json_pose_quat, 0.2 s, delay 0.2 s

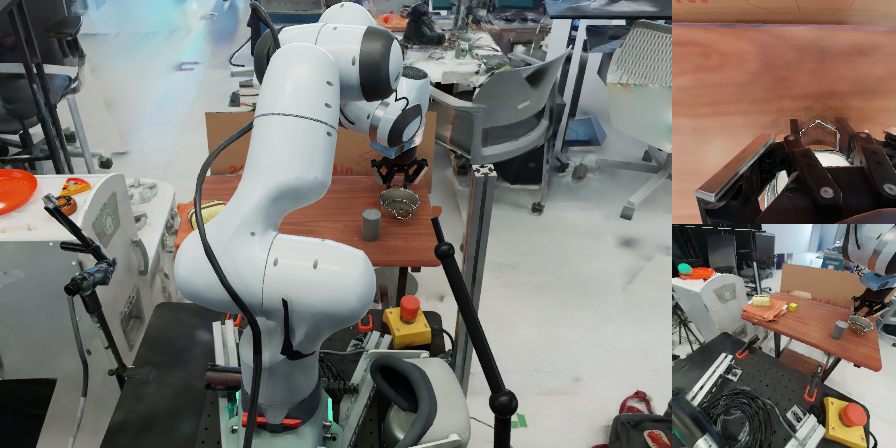R 695 -181 23, 20 3 -98, 12 -99 -1, 36. Camera -554 -116 845, 80 6 -60, 7 -100 0
{"arm": {"position": [0.695, -0.181, 0.023], "rotation": [0.010, -0.993, -0.061, -0.101], "gripper": 0.036}}

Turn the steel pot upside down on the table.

{"arm": {"position": [0.695, -0.166, 0.035], "rotation": [0.025, -0.974, -0.203, -0.098], "gripper": 0.000}}
